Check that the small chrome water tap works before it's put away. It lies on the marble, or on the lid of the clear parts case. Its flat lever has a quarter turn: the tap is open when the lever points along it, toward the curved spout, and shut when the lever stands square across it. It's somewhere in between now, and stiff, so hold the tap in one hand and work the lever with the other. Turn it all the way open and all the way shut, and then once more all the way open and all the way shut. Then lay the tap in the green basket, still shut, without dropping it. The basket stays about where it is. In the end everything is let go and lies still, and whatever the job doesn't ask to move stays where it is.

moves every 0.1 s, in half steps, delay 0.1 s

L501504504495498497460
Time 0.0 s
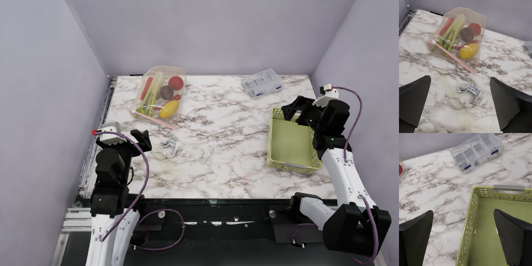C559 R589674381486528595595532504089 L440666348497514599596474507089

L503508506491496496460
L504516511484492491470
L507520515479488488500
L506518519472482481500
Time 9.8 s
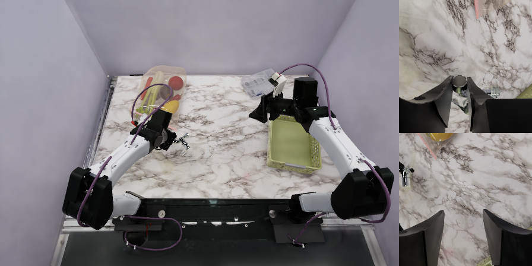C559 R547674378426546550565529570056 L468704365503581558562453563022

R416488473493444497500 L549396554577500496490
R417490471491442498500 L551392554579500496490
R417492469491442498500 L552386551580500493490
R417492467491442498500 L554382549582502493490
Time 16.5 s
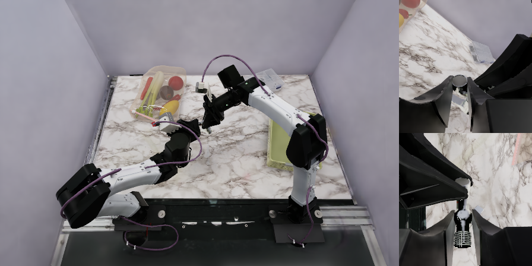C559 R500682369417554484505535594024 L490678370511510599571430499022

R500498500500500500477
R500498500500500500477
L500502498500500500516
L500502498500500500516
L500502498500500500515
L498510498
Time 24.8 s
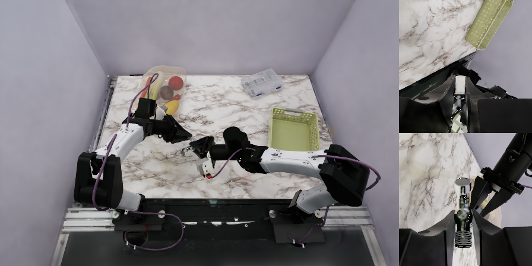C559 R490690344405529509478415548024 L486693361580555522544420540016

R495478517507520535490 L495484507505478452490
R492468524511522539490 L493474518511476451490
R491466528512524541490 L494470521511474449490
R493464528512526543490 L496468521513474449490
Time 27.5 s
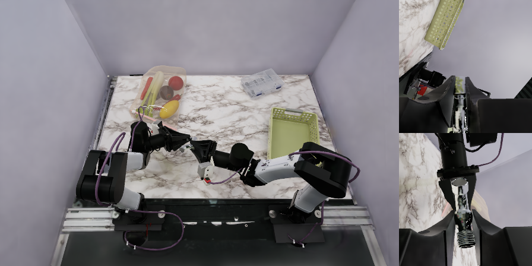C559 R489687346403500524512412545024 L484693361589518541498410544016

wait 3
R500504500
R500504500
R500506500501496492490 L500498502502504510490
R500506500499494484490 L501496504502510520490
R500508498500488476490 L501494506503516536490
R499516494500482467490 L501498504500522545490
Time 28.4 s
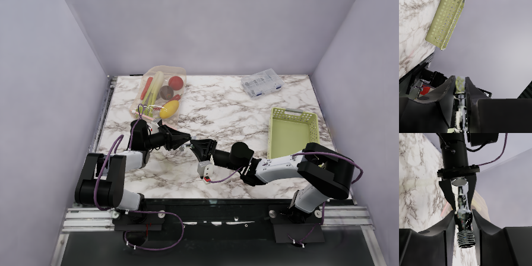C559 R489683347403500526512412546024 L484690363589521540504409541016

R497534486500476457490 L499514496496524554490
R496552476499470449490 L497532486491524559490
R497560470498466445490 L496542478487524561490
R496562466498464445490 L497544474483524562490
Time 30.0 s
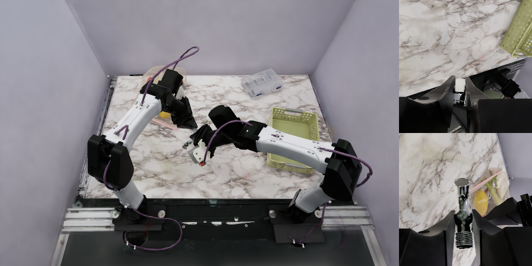C559 R491683350420561503448429548024 L492682369546587519587452511016

R491536465501468492490 L476540458471502522490
R492534467501470494490 L476538460473502519490
R490534469501470494490 L475538462473502519490
R493532471501474494490 L477536464473502517490
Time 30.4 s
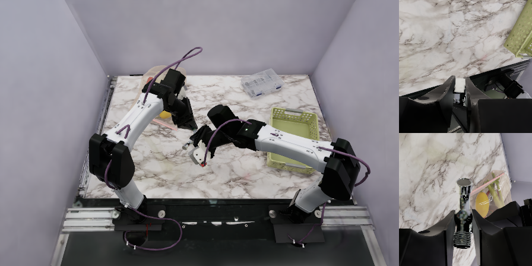C559 R490685349421562500445430545023 L491684368543589517588455512016

R495526474501478494490 L479532465476502515490
R498514478502482498490 L484520470482502512490
R499502484502486500490 L485508474487502508490
R500500488502490500490 L488506478491502506490
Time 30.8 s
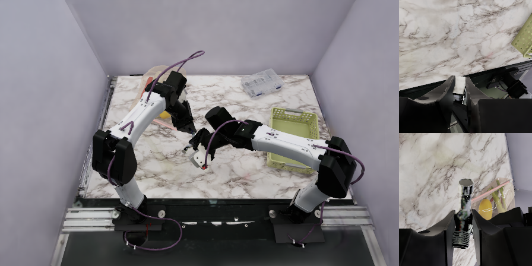C559 R490688347423563494441432542023 L490687366540591510590459516017

R501500492502492500490 L490506481493504505490
R501500494 L494504487494504503490
R501500496 L494504489
L497504492
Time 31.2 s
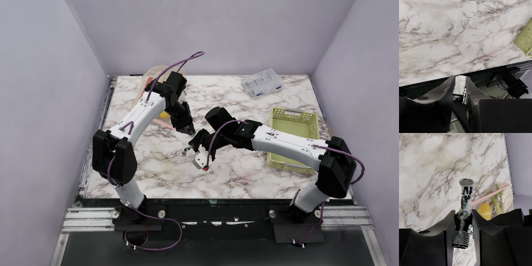C559 R490688346423563491439432540023 L489687365538592508590461517017

L497502494
L497502496
L497502496
hold
hold
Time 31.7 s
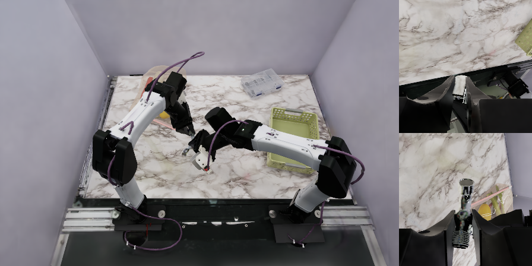C559 R490688345423563490439432540023 L489687364538592508591461517017

hold
R501498504
R501498504
R501498504
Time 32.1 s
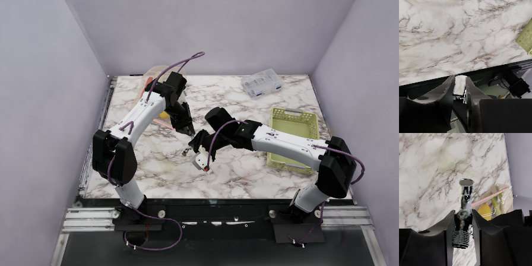C559 R490688345423563490439432540023 L489687364538592508591461515017

R501498504
R501498504
R501498504501506506490 L498504498500494490490
R501498506503510514490 L496504499498490480490
R499498506502514524490 L493506497498482466490
R498488509504520534490 L492498499500476453490
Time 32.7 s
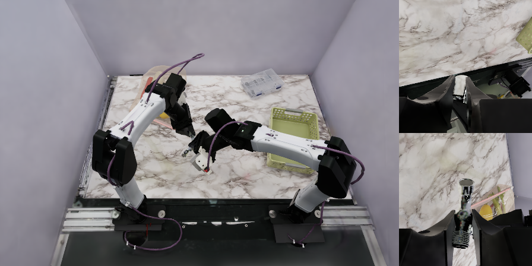C559 R489691344423563490439431539023 L489690363542590505589457516017

R499472514501526540490 L493486505504470444490
R501460526500532545490 L495476517508464442490
R503458536497538547490 L498474525507460440490
R503458538497540549490 L501476528505458440490
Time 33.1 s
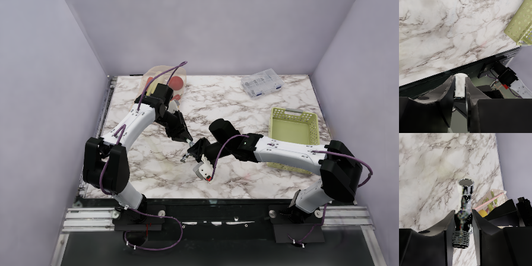C559 R489693340415552492449422537023 L486692359561579506576440524016

R503458540495542550490 L503476530505458438490
R504452542493542552490 L504472534504458436490
R503444548494544554490 L505466538506456434490
R503438550496546556490 L505458540506458432490
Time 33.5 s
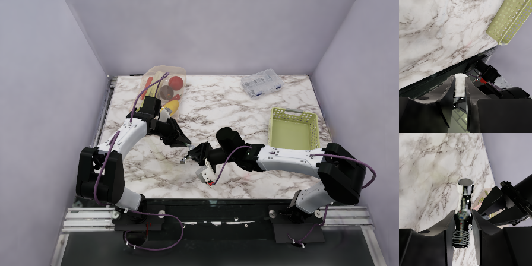C559 R489695339408540497463417541023 L485697357575564514557426535016

R503434548496546558490 L505454540507458429490
R501430549499544561490 L505450540507460429490
R501430549499544563490 L505448540507460429490
R499426549500542567490 L503444540507462429490
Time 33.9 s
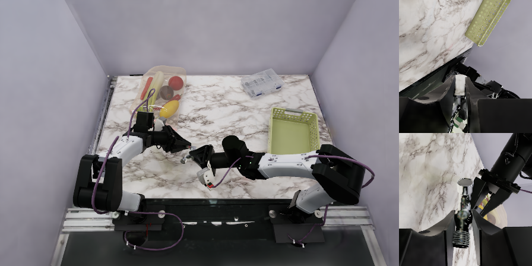C559 R489697340404529507478414546023 L484701357585545526532416543016

R499420547502538565490 L503434536508468435490
R502416542501534561490 L503430530509476437490
R502418532500526553490 L504428522509484448490
R505418526499520547490 L505424515510492457490
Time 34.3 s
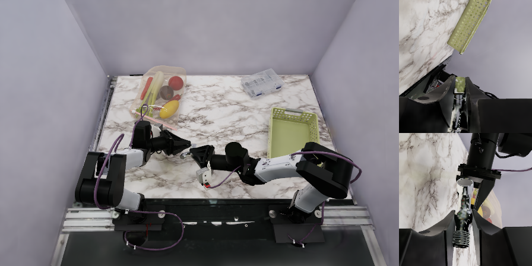C559 R489697343403517518493411545023 L484702360587531539511412547016

R504420520500516543490 L504424511512496467490
R503426516497512539490 L503430508511500473490
R504438511494510536490 L502440502508502478490
R501444508494508532490 L502446500506502479490
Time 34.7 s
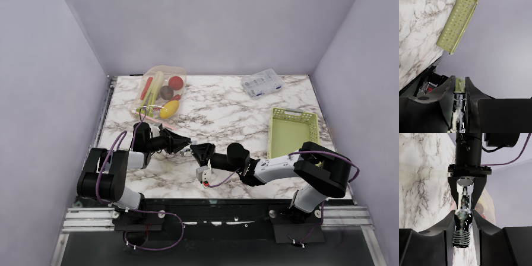C559 R489694345403512522499410543023 L484699361587526541505411545016

R501446508493506530490 L502448502507500480490
R502450510495506527490 L501452504507500482490
R502454512496506523490 L501454506507500484490
R502462512499506518490 L501460508508500488490
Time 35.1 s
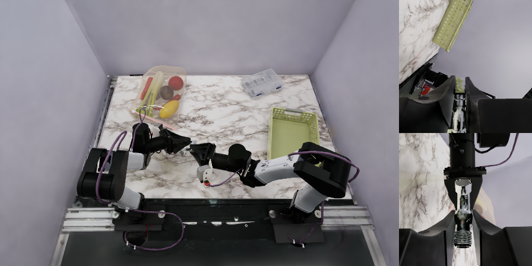C559 R489690344403505522506411546024 L484697360589522540501411546016

R502472510501506514490 L501468508509498492490
R501482508501504508490 L501476506509498496490
R501490506 L501482506510498498490
R501498504 L501490504506498501490
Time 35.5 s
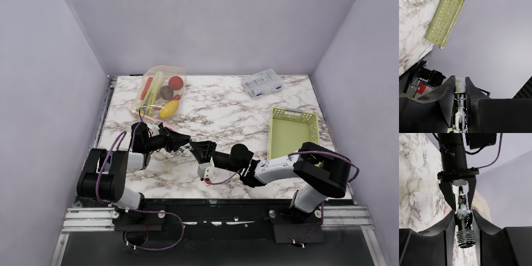C559 R489686345403498524513412546024 L484693361590517541497410544017

R501504504 L501498504
R500506502
R500508502
R500508502 L499500504
R500508502 L499500504
R500508502 L499500504
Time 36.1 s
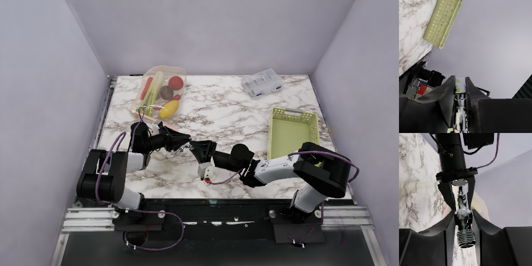C559 R489686345403498524513412546024 L484693361590517541497410543017

R500508502 L499502504
R500508502 L499502504
R500508502 L499502504
R500508502 L501502504
R500508502
R500508502500498490490 L501500504500504510490
R500508502499494482490 L499498504502508520490
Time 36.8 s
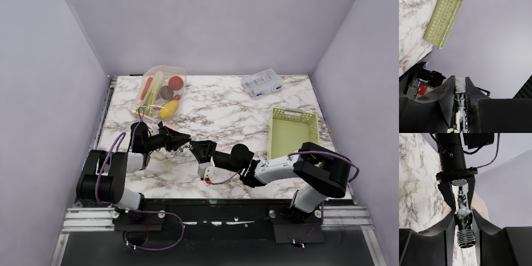C559 R488686345403498524513412546024 L484693361589518541498410543017

R500508500499488474490 L499494504502516534490
R503510493498480468490 L502492500500522543490
R501522486497474460490 L502502491497526549490
R502536477492470455490 L501520484492526554490
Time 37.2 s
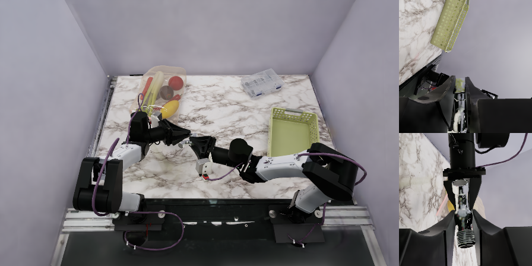C559 R488682349403504525507410543024 L484687365588530538515408536016

R503548471491468451490 L502532477486526557490
R502548467491466451490 L501534473482526558490
R504548467491466451490 L503536471480528557490
R506548464491466449490 L502538467476526555490
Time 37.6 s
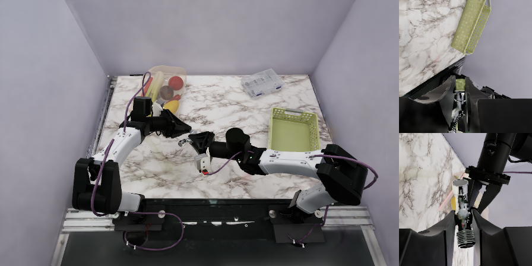C559 R488682350404521519489411545024 L485684368580551532544414528016

R507546462491464451490 L503538463474526556490
R509540460491464453490 L503534461472524556490
R509536462492462455490 L503532461472522556490
R509536462492462457490 L501534461470520558490
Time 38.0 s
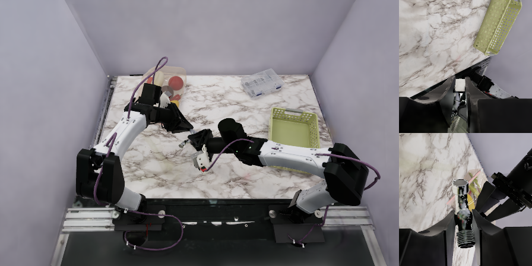C559 R489683350409540512469417546024 L488683368567570525567429519016

R505536460490460457490 L497536462470518560490
R505536460490460459490 L495538460470518560490
R503532459490464465490 L490538459471514552490
R503528459491466473490 L490536457472510544490
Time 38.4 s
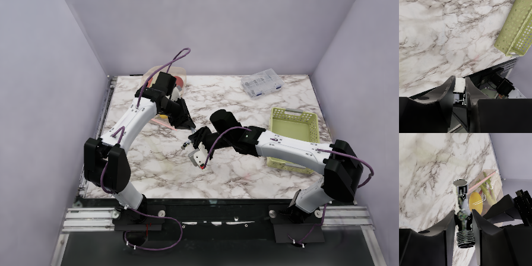C559 R489685350418557504450425544024 L490683369549585519585448513016

R503522459491470483490 L488534457473506531490
R501522459490474490490 L488534457474506523490
R499518462489476494490 L486532460475504517490
R499518462489478496490 L486532460476504515490
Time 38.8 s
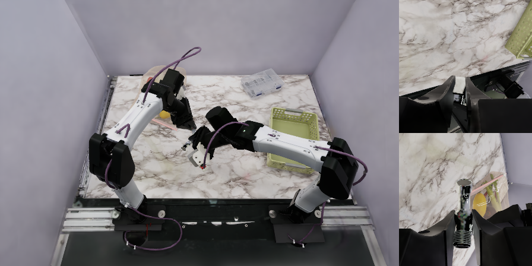C559 R490686350422562501444428541023 L490684368543589517588455513017

R497516464489480496490 L487530462476504515490
R500514465489482498490 L487530464476504513490
R498510470489486498490 L488528468480504512490
R498504476492488499490 L487520474483502509490
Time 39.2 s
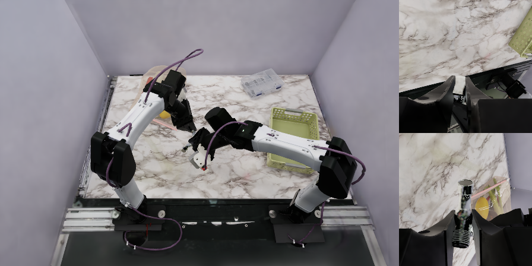C559 R490688347423564496440431540023 L490686366541590512589457514017

R497500482494490501490 L488512480489502508490
R498496488496494503490 L489508486493502505490
R499498492 L492508491497502505490
R499498496 L493506495
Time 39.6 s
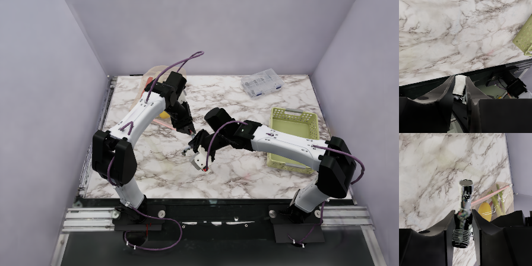C559 R490688345423564492439432540023 L490687364540591508590460517017

L493506497
L494506499
L496504499
L496504499
L496504499
L496504499500504502518
L496504499500504502518
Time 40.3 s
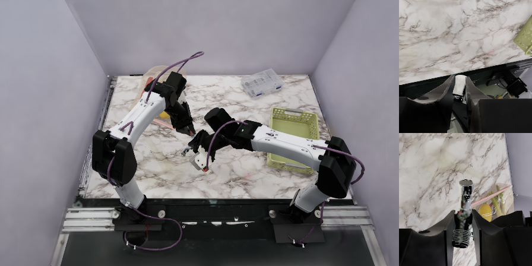C559 R489688345423564491439432540023 L490687364539592508590460516018

L496504501500502502516
R497494507 L507498503497492496500
R498492511500508502490 L511496506497490494500
R498492511498508502490 L511496506497490494500
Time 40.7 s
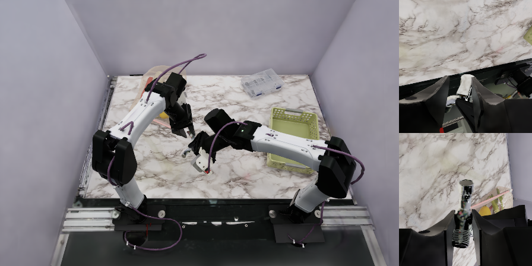C559 R490689344424564489437432537023 L488688363536593506593464511034

R498492511498508502490 L511496506497490494500
R498492509501506504490 L505484505499492494516
R498492509501504504490 L500474502501494494516
R495490507 L492450499501496494518
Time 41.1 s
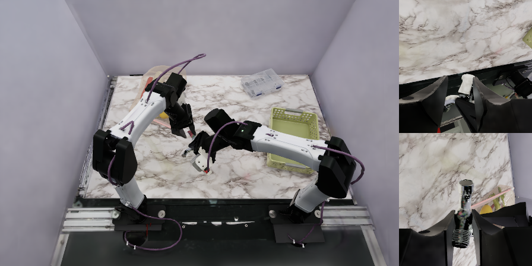C559 R490689344425565490437433540023 L487688362535594505592465514049

R495488505 L486428499503498493507
R509488504 L480410502507498493505
R525488505 L475408496505500493500
R552486505496506501490 L475420488503502493500
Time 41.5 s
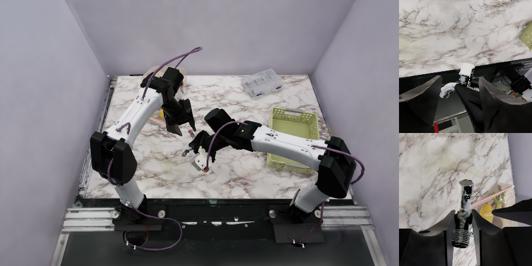C559 R491689346424564492438433541023 L485679363535594507592465517056

R569480499492510499490 L479428486501504494500
R582474495485516497490 L488452488501504494500
R592480491479520494490 L496468491501504492500
R583492489474518491490 L503482493501504492500
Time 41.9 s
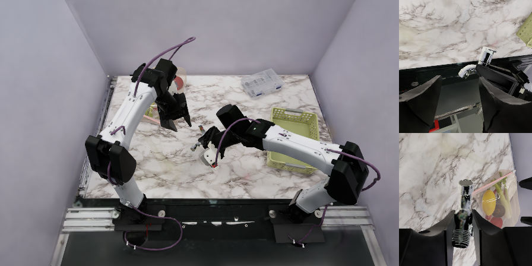C559 R502684349423564499444433548023 L481673361534594506592466517056

R585500486470520489490 L506482499502504491500
R587506484467520488490 L507482503504504491500
R580506481467518488490 L507482503504504491500
R584502480467520488490 L507482505504502491500
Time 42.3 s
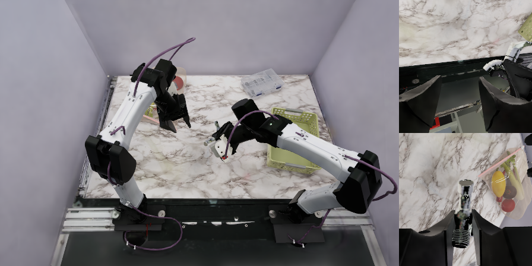C559 R515682352425566505450439562023 L481672361535594505592465516056

R586500480465520488490 L505486505505502493500
R576496482468518492490 L505490503503500495500
R579488485468518492490 L502494502
R579480485469520496490 L502496502
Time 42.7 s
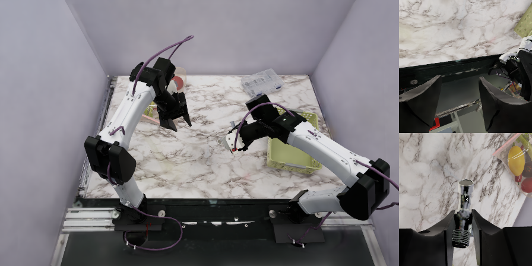C559 R528683353430572507457450575023 L482671361537593506591462515056

R568476485471516497490
R574478482471518497490
R574482480469518496490
R567486479469516496490
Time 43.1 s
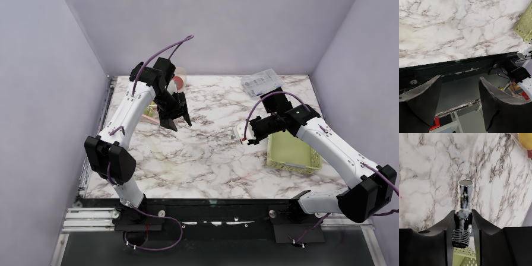C559 R541681356434574511467459585023 L482671361537593506591462515056

R572488481469516496490
R574492480467516496490
R565498480467514498490
R568506481465514496490
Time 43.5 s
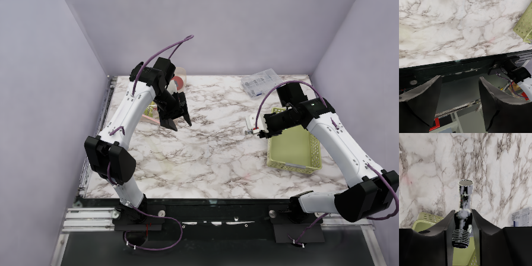C559 R555678358438577515481467593023 L482671361538592506591462515056

R566514482463514497490
R560512481465512498490
R562516482465514500490
R564520482464514501490
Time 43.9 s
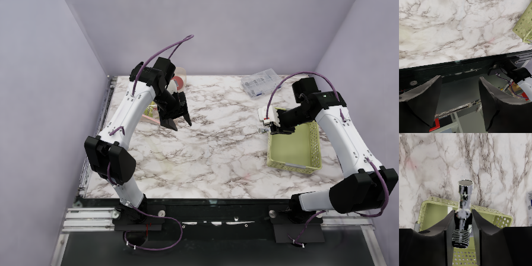C559 R567680360443581515493477597023 L482670361538592507591462515056

R558520483465512500490
R558530485465514498490
R558538483465516498490
R553536480465514498490
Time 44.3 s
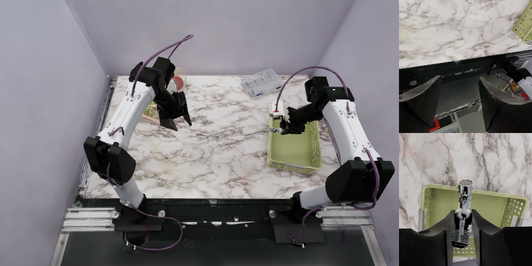C559 R578683362446583514506487599023 L482670361538592507591462515056

R554550482465518496490
R549560481463518497490
R543558480465518498490
R539576479461522499490
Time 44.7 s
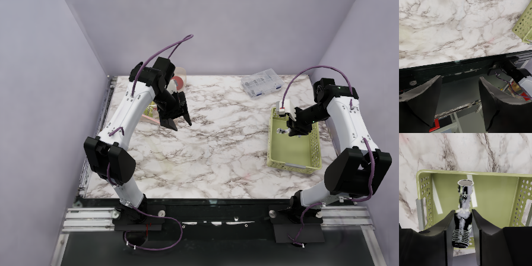C559 R587689364451586513517495598023 L482670361538592507591462515056

R532590476459524497490
R524586475459524499490
R518590474461524499490
R514590475463526499490
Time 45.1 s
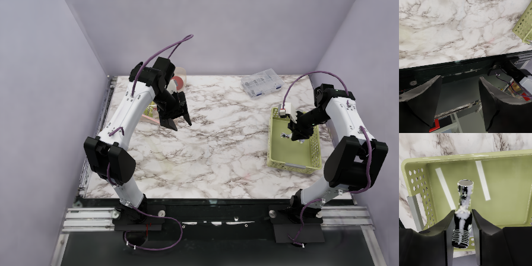C559 R593700364454589509529505596023 L482670361537592507591462515056

R509592472465524498490
R503568471469518500490
R501560471474512503490
R497552472478506504490
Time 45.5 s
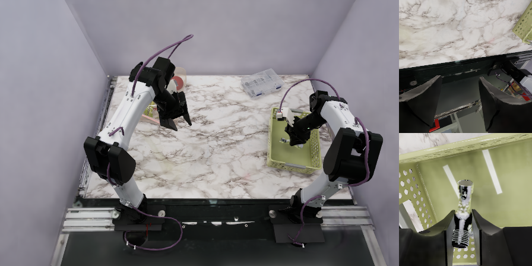C559 R595710365458590508538509592023 L482670361537592507591462515056

R494554467479502506490
R491546463477500506490
R491540463477500506490
R491536465479500506490
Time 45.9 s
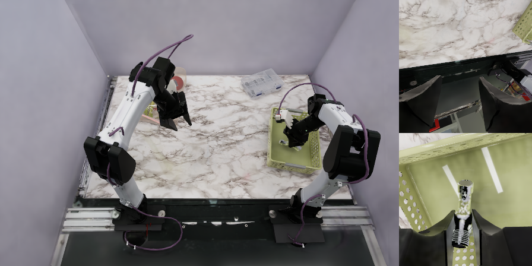C559 R595715365458590509539509592023 L482670361537592507591462515056

R491538461479500506490
R490534457477500506490
R490532457477500506490
R488532459477500506490
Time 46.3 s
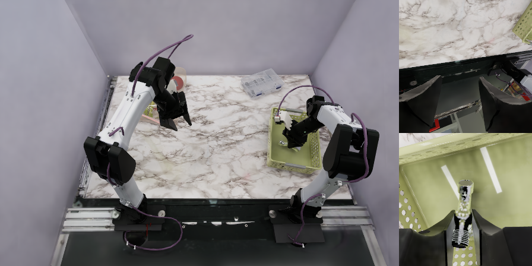C559 R595718366458590510539508592023 L482670361537592507591462515056

R488530457477500506490
R488532455475500507490
R488530455475500507490
R488526457475500507490
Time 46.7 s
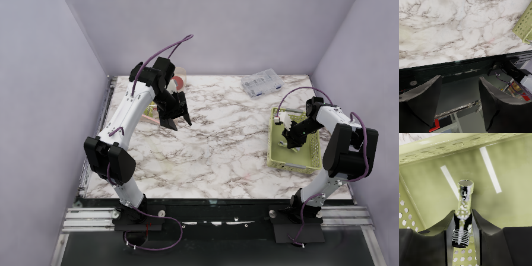C559 R595720366459590510540508591023 L482670361537592507591462515056

R488524455475500507490
R488520455477498506490
R487518454477498506490
R487518454475498507490
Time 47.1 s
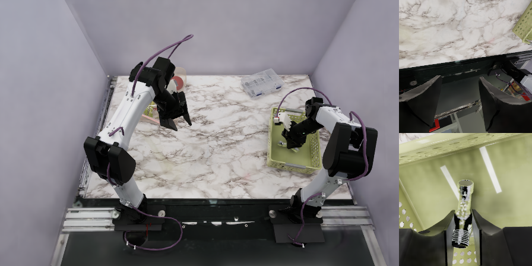C559 R596721366459590510540508591023 L482670361537592507591462515056

R487516454475498507490
R488514457477498506490
R489508461481498506490
R490502469487498505490
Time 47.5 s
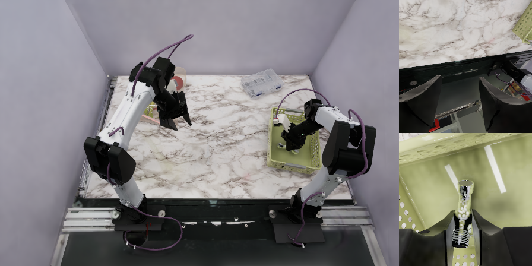C559 R595723364457590505540514591023 L482670361537592507591462515056

R494498477491498504490
R495498487494500503490
R497498494
hold
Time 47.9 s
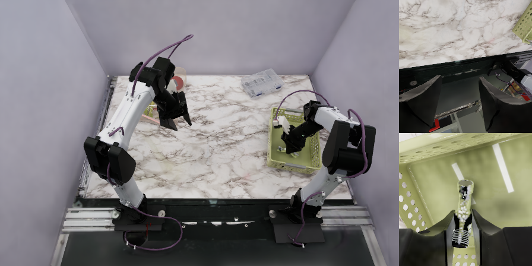C559 R594723361457590500540519590023 L482670361537592507591462515056

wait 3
R498504502
R498508502
R498510502
R499512506
